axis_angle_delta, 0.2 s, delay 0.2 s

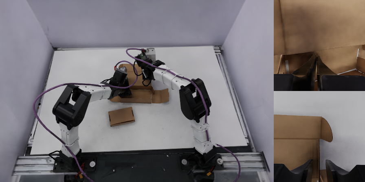R 462 -82 94, 66 -14 -74, -7 -99 13, 23. L 396 42 20, 56 -35 -76, -4 -92 39, 0. Camera -176 -4 969, 52 0 -85, -2 -100 -1

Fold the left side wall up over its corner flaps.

right position: -0.4 -0.7 4.6; rotation: 0.84 0.54 0.09 2.0; gripper: 2.9
left position: 0.0 0.0 0.0; rotation: -0.46 -0.22 -0.86 0.1
